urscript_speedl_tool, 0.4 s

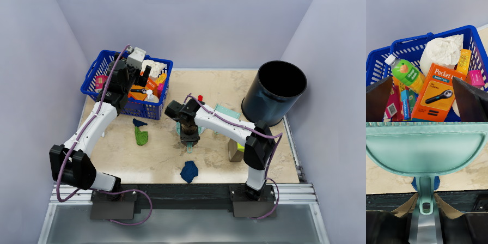R 34 834 354, 4 99 13, 100 -4 1, 21. L -203 652 619, 14 22 96, 92 33 -21, 89. Camera 978, 1 88 48, 100 -1 0

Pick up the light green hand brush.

speedl(in_tool([-0.045, -0.086, 0.069, -0.01, -0.02, 0.16]), a=5) # right
rq_move(255) # right
speedl(in_tool([0.000, 0.000, 0.000, 0.00, 0.00, 0.00]), a=5) # left
rq_move(0) # left
